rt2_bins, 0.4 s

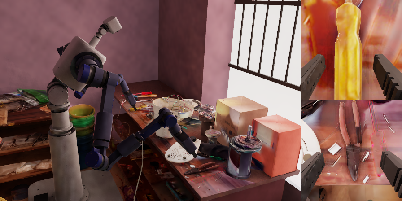R 417 -581 119, 55 0 -84, -1 -100 0, 54. L 427 324 26, 38 0 -93, -2 -100 -1, 47. Camera -243 -1652 849, 36 87 -34, 93 -38 0

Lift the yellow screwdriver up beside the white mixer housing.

0 128 128 128 128 128 128 86 128 127 126 128 128 128 255
